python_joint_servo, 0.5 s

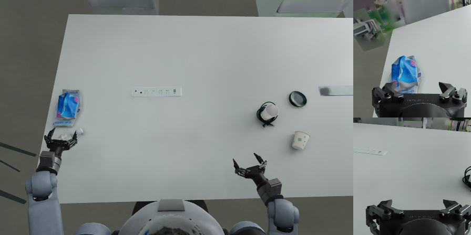R joints -117 72 70 134 25 -28 -30, 298 -343 131, 79 19 -58, 24 -97 1, 103. L joints 93 -58 -67 -114 -17 30 22, 430 507 131, 86 9 -50, -7 -95 -30, 90. Camera 146 -2 1090, 34 -3 -94, -1 -100 3
right.servo_j([-2.050, 1.251, 1.224, 2.346, 0.437, -0.487, -0.528])
right.gripper.move(0.103)
left.servo_j([1.631, -1.019, -1.167, -1.996, -0.289, 0.519, 0.390])
left.gripper.move(0.090)

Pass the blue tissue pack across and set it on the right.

left.servo_j([1.379, -0.943, -0.966, -1.755, -0.233, 0.475, 0.300])
